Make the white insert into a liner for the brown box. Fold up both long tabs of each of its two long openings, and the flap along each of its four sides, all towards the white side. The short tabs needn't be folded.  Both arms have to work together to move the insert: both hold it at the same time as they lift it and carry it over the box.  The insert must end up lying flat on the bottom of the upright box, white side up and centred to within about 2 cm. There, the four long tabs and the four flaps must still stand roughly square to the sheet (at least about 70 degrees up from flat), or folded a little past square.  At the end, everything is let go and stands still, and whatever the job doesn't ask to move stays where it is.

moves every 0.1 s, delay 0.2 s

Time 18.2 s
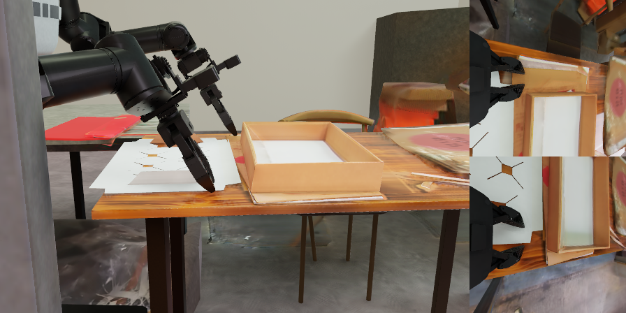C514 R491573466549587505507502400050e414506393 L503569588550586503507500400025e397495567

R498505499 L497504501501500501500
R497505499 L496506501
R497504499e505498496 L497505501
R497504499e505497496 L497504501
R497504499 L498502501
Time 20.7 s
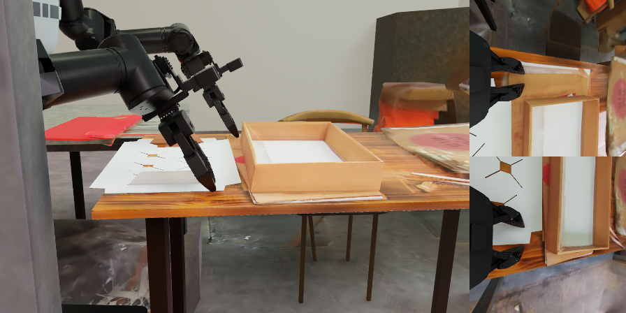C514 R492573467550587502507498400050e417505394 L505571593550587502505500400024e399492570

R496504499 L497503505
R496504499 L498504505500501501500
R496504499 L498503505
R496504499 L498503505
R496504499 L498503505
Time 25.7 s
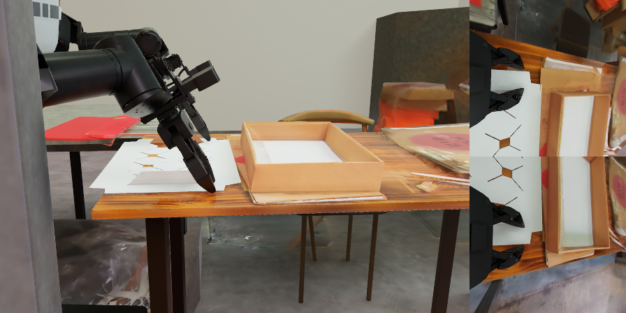C514 R491573467550586509507506400051e416504389 L483573586551586498508493401051e377494565

R498503500 L498502500
R498503500 L498502500
R497502503500500501500 L498503496499500501500
R496502506501499501500 L499503492497501501500
R496502508503499501500 L499502489496501501500
R495501510503499501500 L499502487496501501500
R495502507499499501500 L499503488500501501500
R495503506496499501500 L499504489503501500500
R495501506491498501500 L499502489507501501500
R495499505487498500500e514498520 L498500490511501501500
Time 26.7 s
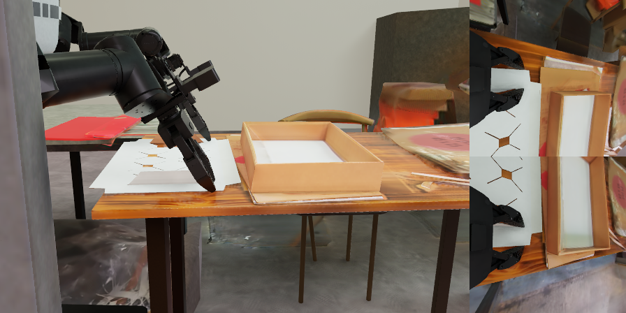C514 R491573468550586509507506400052e417504391 L483573585551586499507494400053e377495564

R496497504481498499495 L498498491518501502495
R496497503476499499495 L498497492522501502495
R500497497485500499495 L499497500513501501494
R503499490496500499500 L499498509503500500500
R505503486510501500510 L499502512490499500509
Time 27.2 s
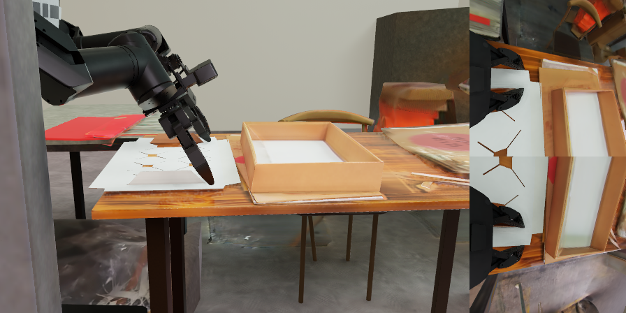C514 R490571469551585484508477403048e423503402 L483571584549584523507523403050e376497560

R504506488520501501510 L499505513480499499510
R501505491519501502508 L498505511481499499508
R499504495515501501500 L498504508486499499500
R498502504510500501500 L500501499491499500500
R497500508505500501500 L500500493495500500500
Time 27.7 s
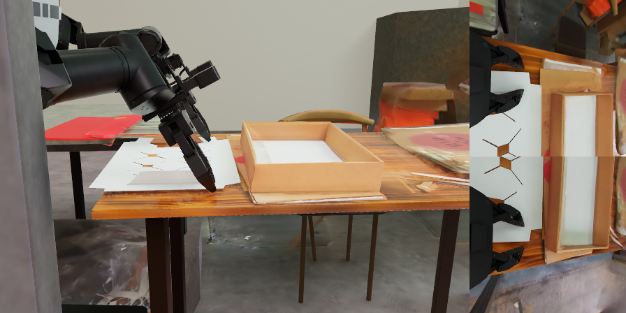C514 R492573465550587503508499400056e420503391 L483573587551586504507500400057e377495564

R497499513504499501493 L501499487496501500494
R497499515504499500493 L501499484495501499494
R497499508493500500492 L499499488506500500492
R496499506482499500495e517498530 L498500490516500501494
R496496508474498499490e523496546 L499497488524502502489
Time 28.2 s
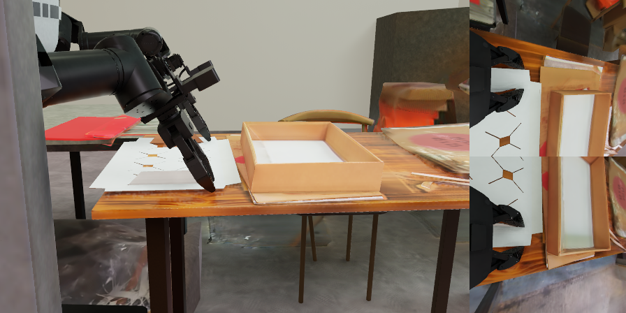C514 R491573468549587508508505400052e418503391 L483573585551586499507495400054e377495565

R496496508470498498491 L499496488528502502490
R496499508482498499492 L499499488517501501492e499511482
R497502507496498501495 L499503487503501501495e499506490
R497503506 L499504488497501501500
R496503506 L499504488497502501500
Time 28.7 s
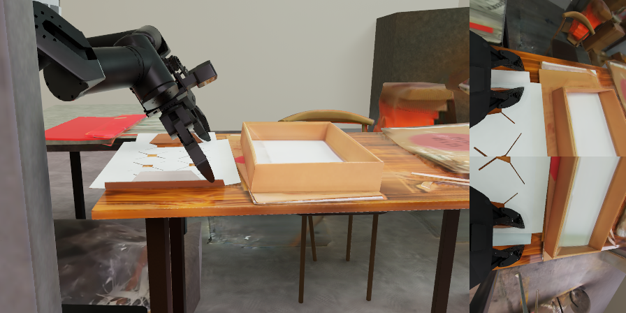C514 R491570468552582475507467406045e426502408 L483570585549581532508533406045e376499557

R496503506 L499504489497502500500
R496503506501499501506 L499504489497501500500
R496503506 L499504488497501501500
R496503506 L499504488497501501500
R496503506 L499504489497501501500
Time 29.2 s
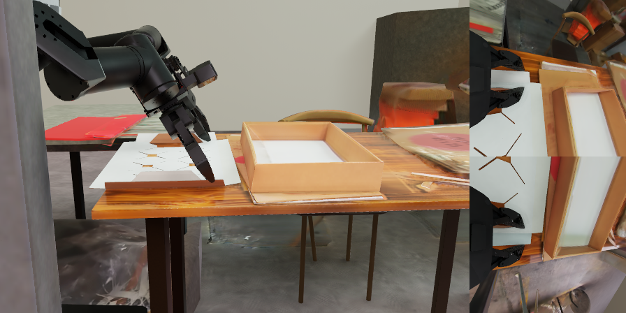C514 R491570468552582475507467406045e426502408 L483570585549581532508533406044e376499557

R496503506 L499504489497501500500
R496503506 L499504488497502500500
R499502500511500501514 L500503496488501500510
R503501494520500501508 L501501504480500499510
R502501492526500502505 L501501506474500498507
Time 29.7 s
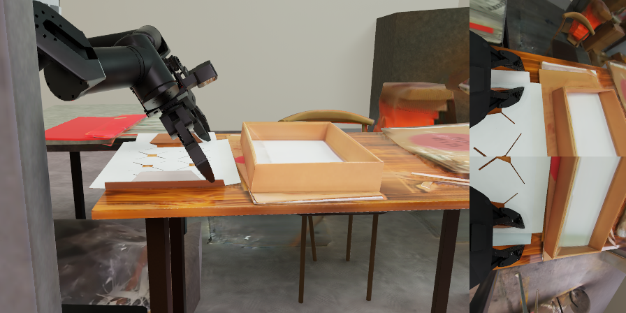C514 R491570468552582477507469405046e425502406 L483570585549582530508530405045e376499558

R501501491527501502500 L499501511474499498500
R500499496527501502495 L498497511475498499500
R499497499526501502495 L499495508475498499500
R498497507518501501490 L503494498482499498490
R498499510510501501492 L503496493490499499490
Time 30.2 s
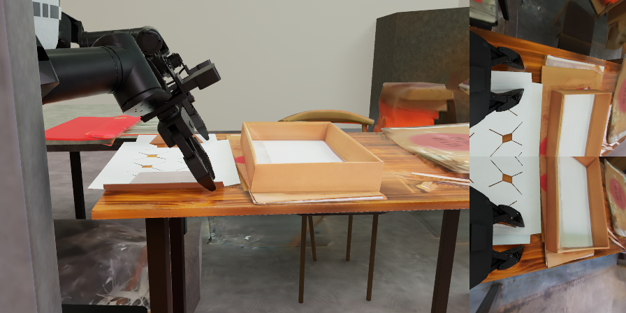C514 R491571468549586518508516402051e418502385 L482572584550586489507483402053e378494566

R497498517506499500491 L503497485494500499488
R499498515503500500494 L503498486497500499492
R498498513501500500491 L502498486499501499490
R498499510500500500493 L502497488499501499493
R498500505493499500483 L501498495507500500483
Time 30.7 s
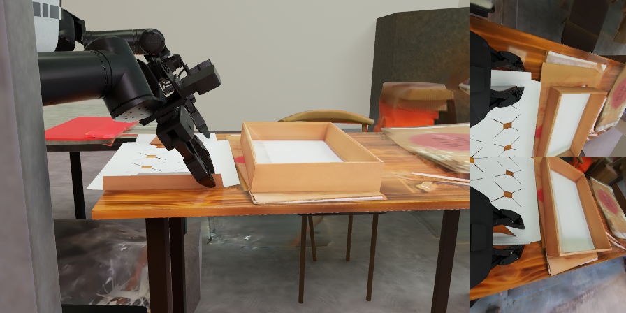C514 R491570472548583529507529405040e415503382 L483571581552583478508470405041e379493567

R500501499485500499485 L500500502515500501486
R502499497482500498479 L501499503518501500479
R501500496482499498486 L501499503518501500486
R502499497488499499479 L501499502512501500479
R502499498494499499485 L501499500506501500484
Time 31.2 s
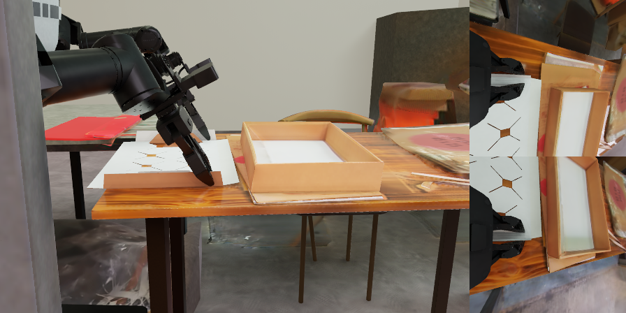C514 R490571471549586514507512401021e418503389 L482571582551586493508488401022e377495564

R501497498497500499506 L501497501502500500505
R500496500499500500513 L501494499501500500514
R501480501500500500522 L501479500500500499523
R502465501500500500516 L503463500500500498517
R489466519502493499525 L492465483500500498524
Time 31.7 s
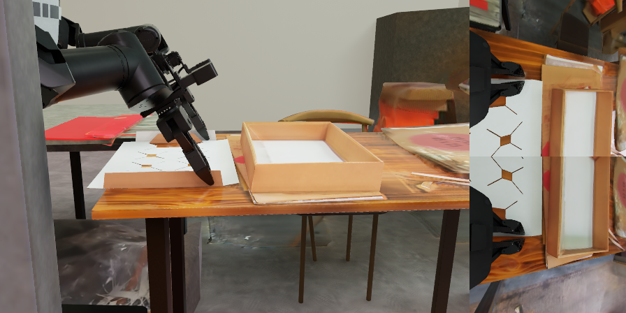C514 R490570470549587503507499400011e420503393 L481570582549587503507499400012e376496562

R472477536503487499519 L481474464499500499517
R458491546503483500527 L472489450497500499524
R456498548503483501520 L472495451497500498517
R464513539502485501516 L474511458497500499514
R471523532502486500508 L479522466497500500507
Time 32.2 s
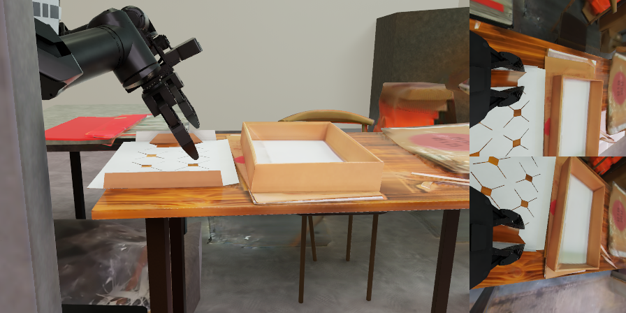C514 R479559483548587514525503403045e421503394 L474560568550586501508497400044e369498555

R483528516500489500500 L486527479e481490499
R491526507500492501500 L493525489e489490508
R499514502500496500500 L496515499
R501505499 L498505499
hold
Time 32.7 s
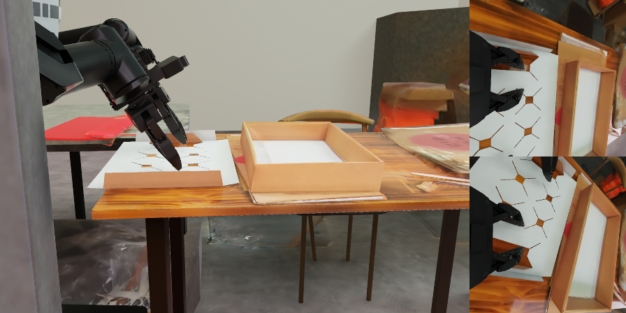C514 R468569494543587526543506410057e420504397 L467569556551586498508494401054e359496549

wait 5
R499504498500502500500 L500504500
R498509497500503500500 L500508500500501500500
R495511497 L497511499
R495510498 L496510500
R498505499 L497506499
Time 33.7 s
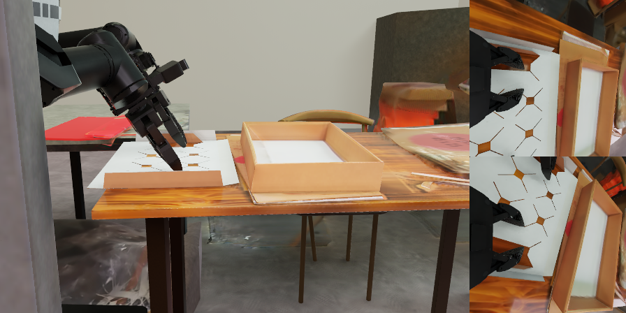C514 R469572493544586525542505409057e420504397 L467572556551586499507494400054e359496550

R499502499 L498503499
R498502499 L498502499
R498502499 L498502500
R498502499 L498502500
R498502499 L498502499
R498502499 L499502499
R499502499 L499502500
R497501502 L499502496498500501500
R496501504501500502500 L499502492497500501500
R495500506 L499501489496501500500
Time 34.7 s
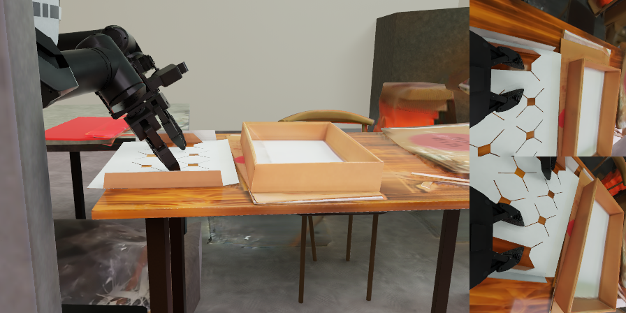C514 R468573493544586525541506409057e419504396 L467573556551586498507494400054e358495550

R494500508502499502500 L499501487496501500500
R495500507500499501500 L498502490500501501500
R495501507497499499500 L498503491503501501500
R495499505493499497500 L498501491507501501500
R495497504490498496500e508498519 L498499492511501501500
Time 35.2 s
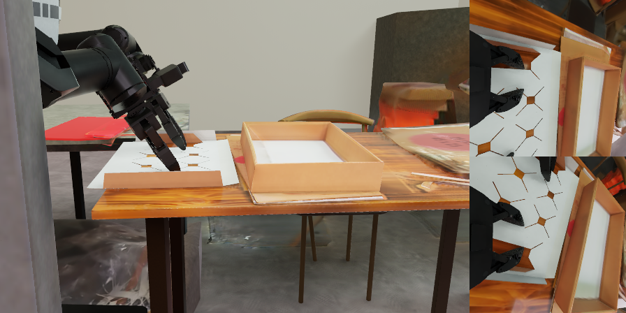C514 R468573494544587524541505409059e419504398 L467573555551586498507494400055e359496550

R496496503487498495493e509497524 L498497493514501501495e501502497
R498496502485499494494 L498497494516501501495e503503497
R501497497491500496494 L499498502509501501494
R504498491 L500498511502500501500
R504502488506501503511 L500501514493499500510
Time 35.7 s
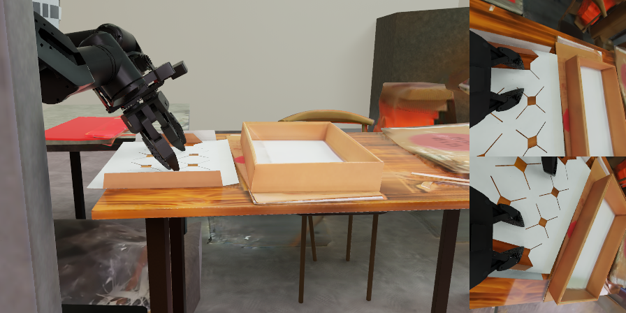C514 R467572495551586508541484410054e421504407 L467571555550585518506517402052e359496548

R503504490512501505511 L500504514487499499511
R502504493513501505509 L500504511487498499509
R500503498512500505500 L500503508488499500500
R499501505508500504500 L501501499492500500500e500496508
R498499509504500502500 L501499494495500499500
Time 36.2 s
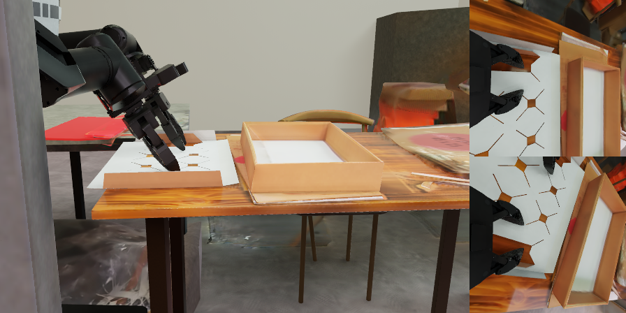C514 R468573491546586520541499409063e421504398 L467573557550586503506500400060e358495552

R497497513503499502493 L500499488496500499493
R496497514504499502493 L500499486496500500493
R497497509495500498491 L499499488506500501491
R498497505486500494494 L498499491515501501494
R497495507481499492488 L499496489520502501489
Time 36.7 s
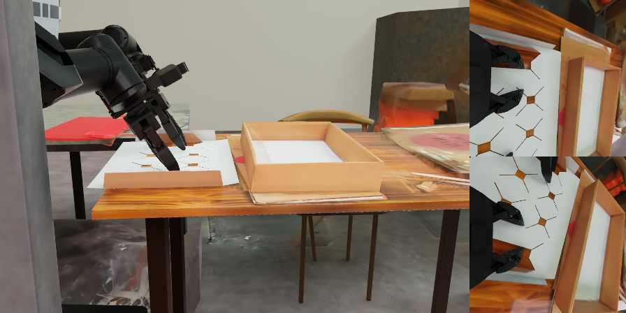C514 R468573494544587524541504409059e421504398 L467573555551586500507495400056e359494552

R498495506480499491490 L499496488522501502490
R499498504488499495493 L499499488512501501491
R499500502496499499500 L499502488501502501494
L499503490497501501500
L499503490
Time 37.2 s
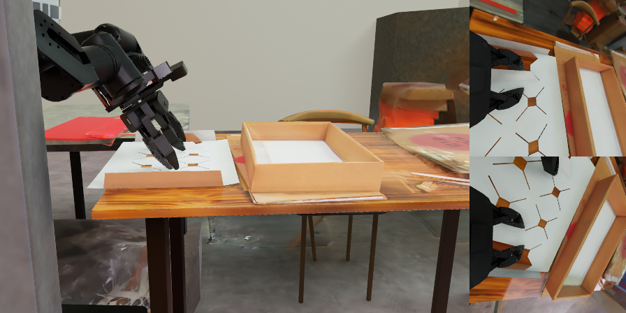C514 R467571496554584502540476412047e421503413 L466571555549583527507527404048e360498547

L499503490
L499503490497501500506
L499503490497501500500
L499503490497501501500
L499503489497501501500
L499503489497501501500
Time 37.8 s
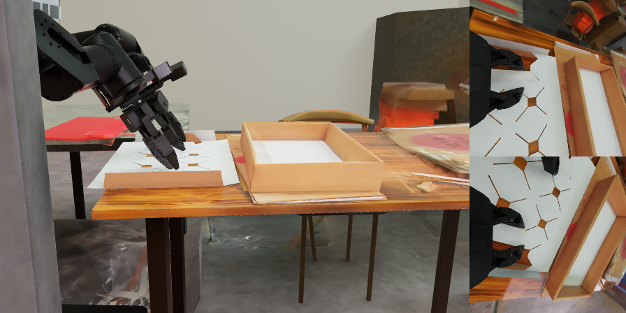C514 R467571496554584502541476412047e422503413 L466571555549583527507527404047e360498547

L499503489497501500500
L499503489497501500500
R501502497508501503505 L499503489497501500500
R502503495516503507505 L499503489497502501500
R503503491519504508509 L499503489497502501500
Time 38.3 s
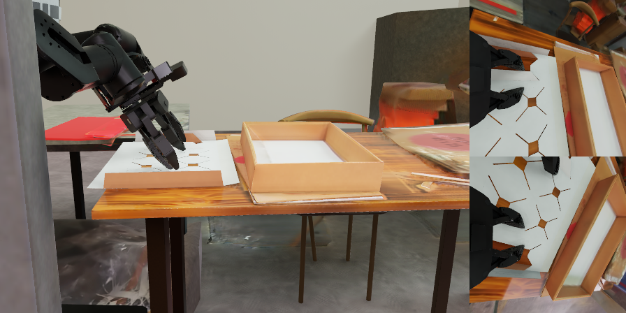C514 R467571496553585504541478411047e421503412 L466571555549583527507527404047e360498547

R503501491518504507507 L499503490497501501500
R501502494510503505505 L499503490497501501500
R500504497503501502500 L499503490497501501500e501497507
R498503503502500501500 L499503490e501497508
R497501507502499501500 L499503490
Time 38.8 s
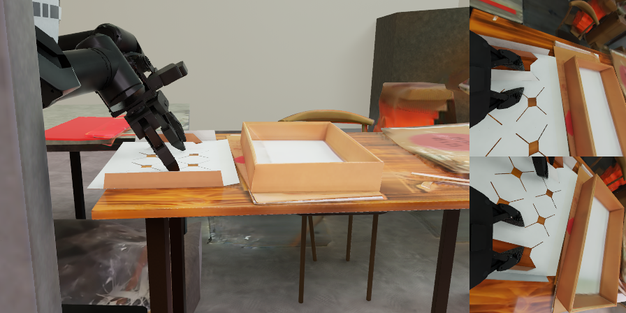C514 R468573493545587523537505407056e419504398 L467571555549583526507526404047e360498547

R495501508502499502500 L498503490
R494500510503498502500 L498503489
R494501510501498501500 L498503489
R494502509498499500500 L498503489
R494501508498499500505e507498507 L499503489497501500500
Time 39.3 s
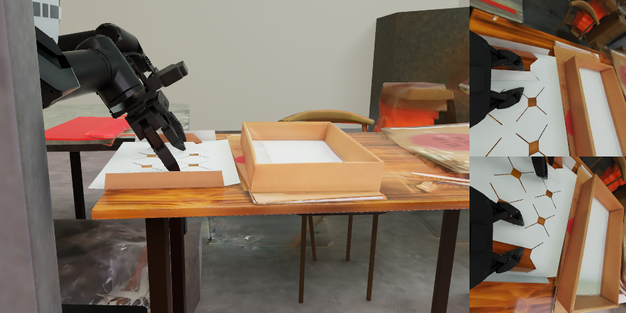C514 R468573494544586523537506407060e419504398 L467571555549583527507527404046e361497549

R494500507e508497503 L499503489497501500500e500497505
R494499506495498499490 L498503488497501501500e500497506
R494497505490498497490 L498503488497502501500
R494497505486498495491 L498504488497502501500
R495497504484498495493 L498504488497502501500
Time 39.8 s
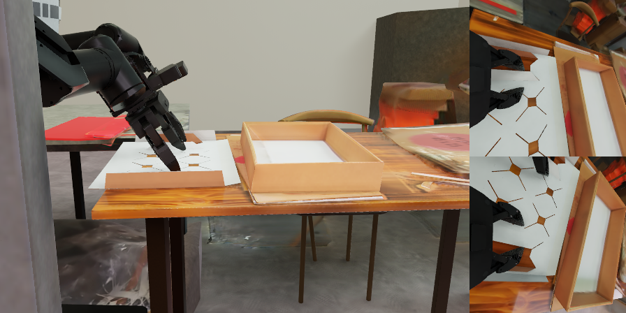C514 R468573494547587516537497407059e422504401 L467571555549583527508527404046e360496551

R498498499492499497494 L498502499493501500514
R500499493500500500495 L498501510490500500500
R500502492508500503509 L498503512486500500511
R500505492513500505511 L501504515486499499505
R500505495514500506509 L501503512487499499500
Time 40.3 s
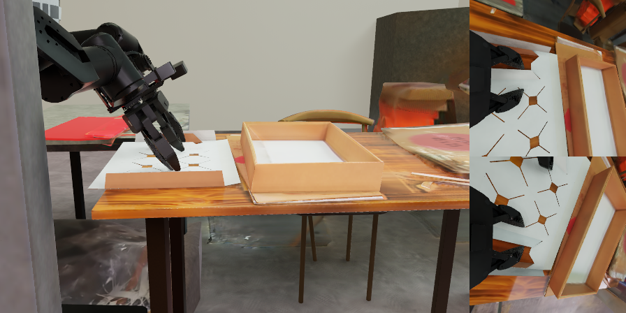C514 R468571493552585506537484409053e423503407 L466572555549585516506516401057e359494554

R498504498512500505500 L500502508488499499500
R497501504508500504500 L500501500492499499500
R496499509504500502500 L501500494495499500500
R496498513503500502493 L501500487496500500493
R496498515504499502493 L501500485495501500493
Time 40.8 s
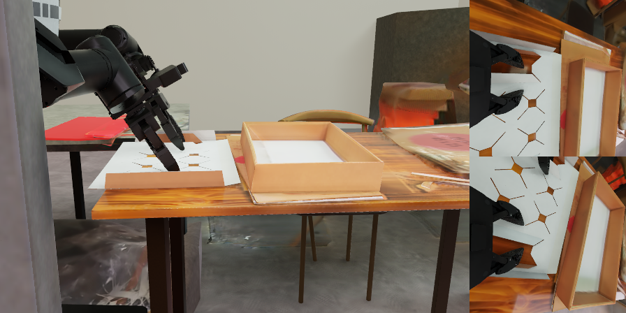C514 R468573492545586522538503407062e421503397 L466573557550586499506496400060e358491558

R497498509495499499491 L499500487505501500491
R497499504485500495494 L497501490515501502493e501511483
R497496505480499493489 L497498489520501502489e504514480
R497496505479499492490 L498497489522501502490
R497499504488499496492 L498500490513501501492
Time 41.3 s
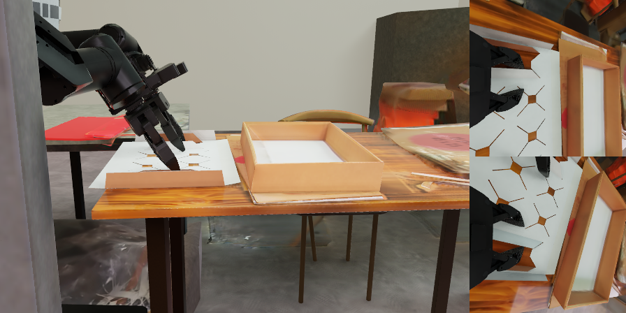C514 R468572495549586511537491408055e422503404 L467572554550586511507509401053e359493554

R498501503496498499495 L498503491502501501495
R498502501 L497504494
R498502501 L497503495
R498502501 L497502495
R498502501 L497502495
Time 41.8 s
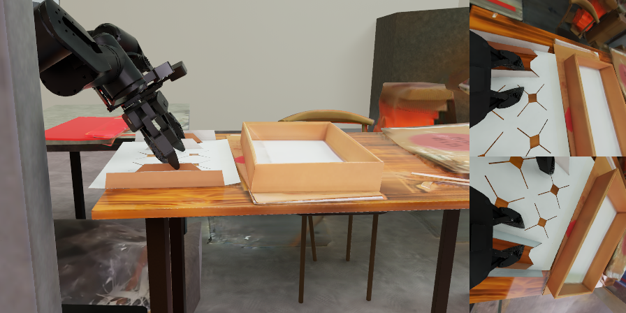C514 R468571496554584500537476410046e426501414 L467571553550583525506525403045e360496550

R498502500 L497502495
R498502500e495503501 L497502496
R498502500e495503501 L497502496
R498502501 L497502496
R498502501 L497502496
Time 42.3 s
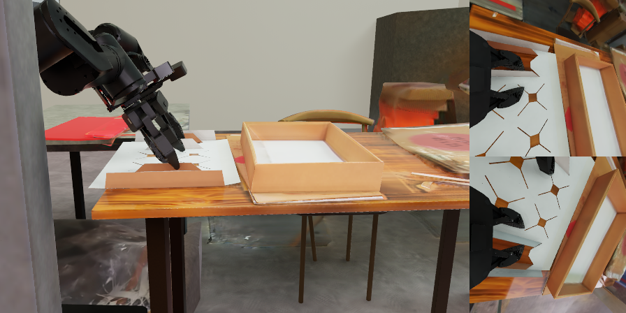C514 R468571496554584500537476410046e427501414 L466571553549583524506525403044e360496550

R498502500 L497502496
R498502500e496502500 L497502496
R498502500e495503500 L497502496
R498502500 L497502496
R498502500 L497502496
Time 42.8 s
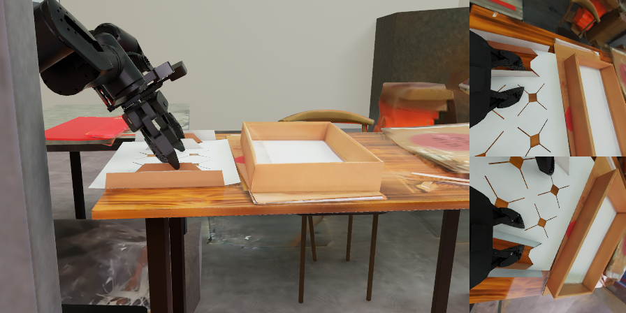C514 R468571496554584500537476410045e427500414 L466571553549583524506525403044e360496550

R498502500 L497502496
R498502500 L497502496
R498502500 L497502496
R498502500 L497502496
R498502500 L497502496
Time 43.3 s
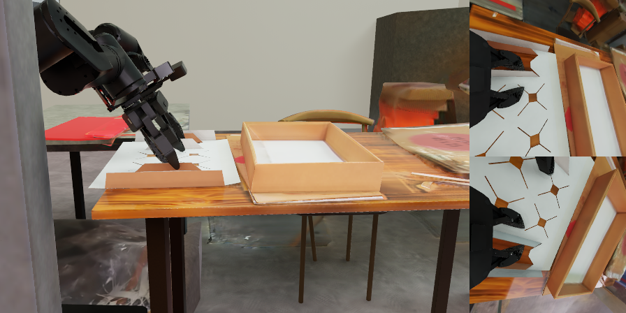C514 R468571496554584500537476410045e427501414 L466571553549583524506525403044e360496550

R498502500 L497502496
R498502500 L497502496
R501501493505500502500 L498500507494500500500
R505499486510501504500 L499497518489499499500
R505499485517503507500 L499497521482498499500
R504499490522505508500 L501497518477498498500
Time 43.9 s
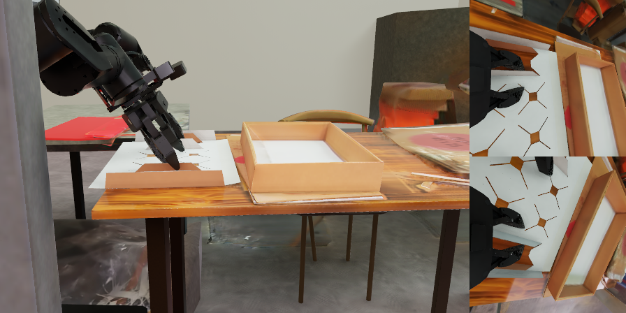C514 R468571495552585504538481409045e427501410 L466571553550585518505518402044e359495552

R502497497525506508500 L501496513476499498500
R501495502525506508500 L500496509476499499500
R501495507518508506492 L501496501483499499493
R501496512511509503492 L502498496490499499493
R498496517507508502489 L502498488494500499491
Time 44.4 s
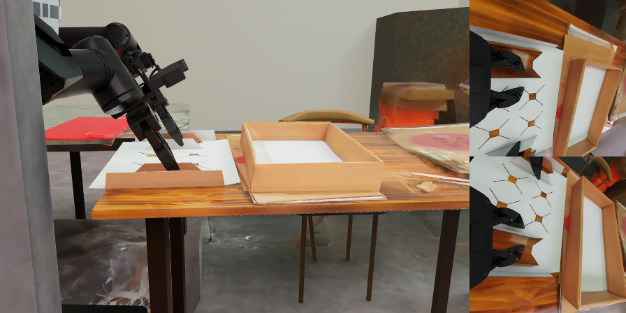C514 R469571492542585532529521407044e422501390 L465570555551584483506476403043e358489559

R499497514503508501493 L502498490498499499494e500506492
R501497510501508500491 L503497491500500499491e500506492
R501497508501507500493 L504497492500500499493
R501499503493507499489 L504497498508500500489
R502499501485507498492 L503498501515500500492
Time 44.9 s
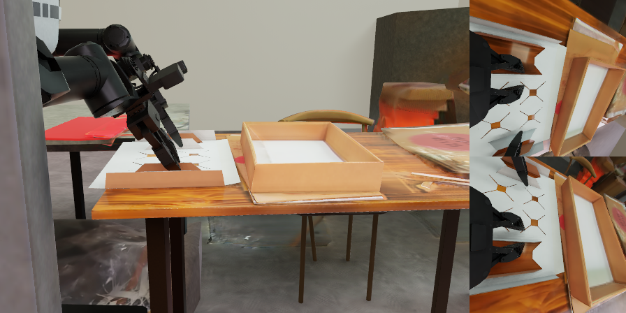C514 R469571497545583533515529406031e418504394 L465571552551583477507470405032e357490558

R500498502483504498484 L504497501517501499485
R501499498483502499488 L502498502517501500488
R502498497489501499479 L501498502512501500479
R502497498494500499485 L503498500506501499484
R501499499497500500492 L503497500502500499506
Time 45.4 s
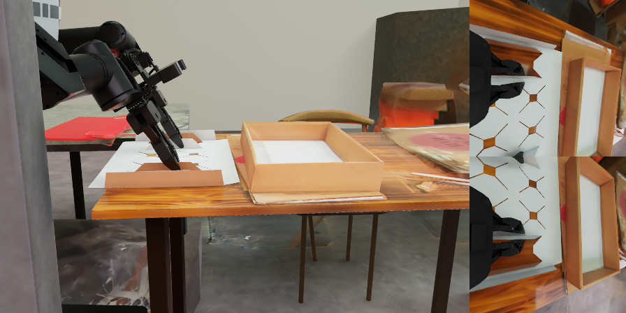C514 R470571495549587507507504400012e419505407 L465571555550587500507496400013e357492555

L502496501501500500514
R501498500 L502483501501500500517
L504469500500500499511
L510460494500499497506
L512457489
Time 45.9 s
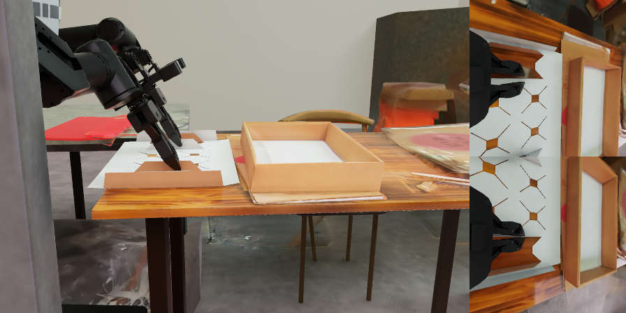C514 R470571495550587503507500400002e419505409 L464568554548587502506499400016e358492555

L518466475500512498523
L523476467499523498523e528486545
L521489461499533500528e536465571
L518499460500539501518
L515506461501541502521
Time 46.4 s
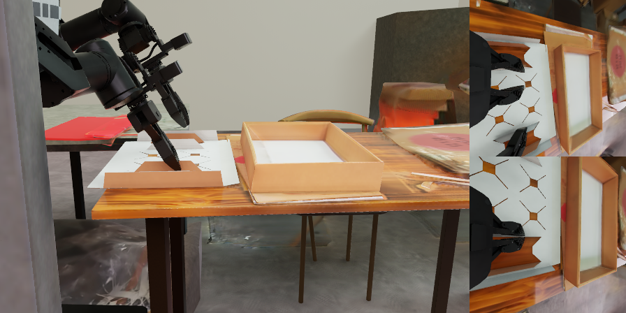C514 R470571494550587503507499400002e419505409 L471553542549586490485497401039e367492561

L515507460500542502515
L518510463500541502521
L519513466500541502515
L520516473500541502519
L521518477499541502513
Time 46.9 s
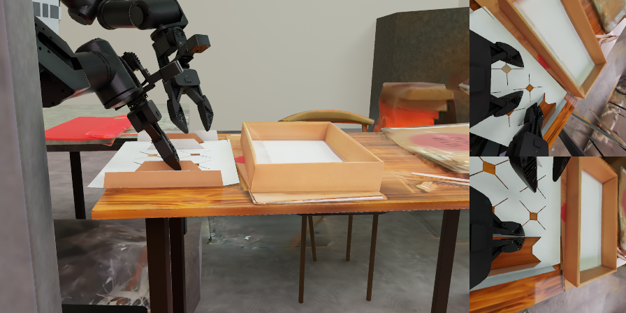C514 R470571494550587503507499400002e420505409 L480556522528587459424494435068e396472586

Re505498498 L518517486499535501512
Re505498498 L515514491498529501507
L510507498499515501500
L507502499500504500500
L502499498
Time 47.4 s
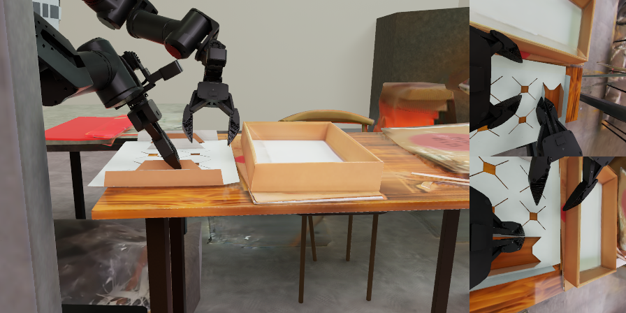C514 R470571495549587503507500400002e421504409 L486563514497586449401491490086e416475581

L501498497
L502498498
L502498498
L501498498
hold
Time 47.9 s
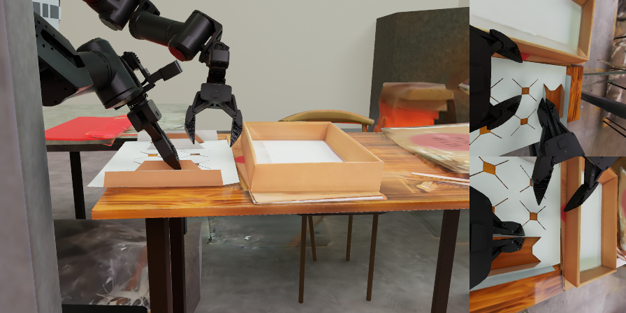C514 R470571495550587503507500400002e421504409 L488564514495586449401490493087e418476579

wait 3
R495500500500499500499
R489499500
R491497500500499498499 L501501500
R494496501500499496499 L502503499
R497496500500499495499 L502504499
R497496500500499495499 L501505499500501500500
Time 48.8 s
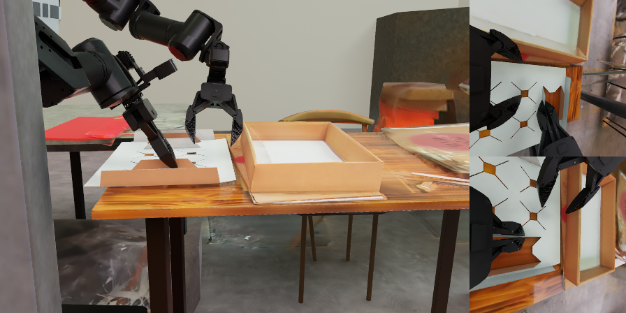C514 R468570495551586504508500400002e420505408 L488564514495586449401491493087e418476579

R497498500 L500503500
R497500500
hold
hold
hold
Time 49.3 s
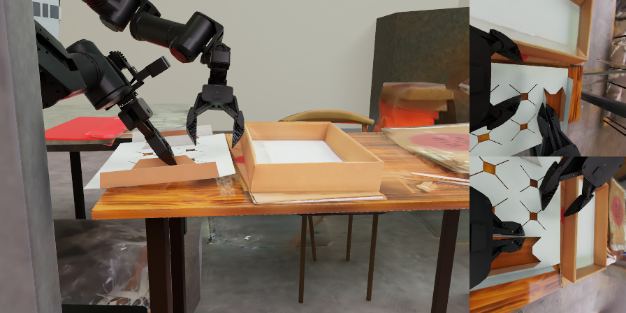C514 R467568495556583504508499400002e419505407 L489565513495586449401491494087e419477578

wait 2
L500507500
L499513500
L499515500
L498515500
L498511500
L496507500
L492503500
